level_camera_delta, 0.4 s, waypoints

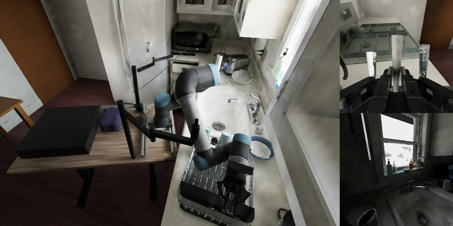R 222 678 234, -36 36 -86, -92 0 38, 14. Camera 877, 0 66 76, 100 0 0

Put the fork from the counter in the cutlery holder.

R501500502500500500513
